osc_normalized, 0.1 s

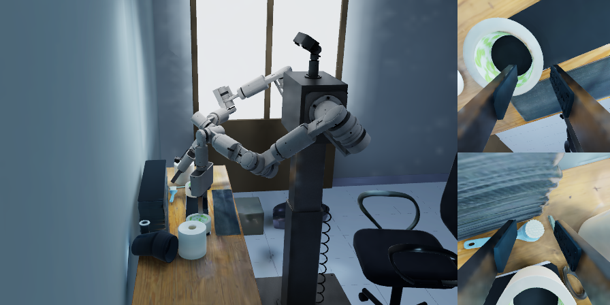R 575 -274 76, 54 -16 -83, -28 -96 1, 44. L 457 69 80, 0 0 -100, -42 -91 0, 37. Camera 523 1713 928, -10 -93 -34, -99 11 0

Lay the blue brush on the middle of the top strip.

[0.000, 0.000, 0.000, 0.000, 0.000, 0.000, 0.07, -0.048, 0.111, 0.092, 0.004, 0.003, 0.001, 0.19]
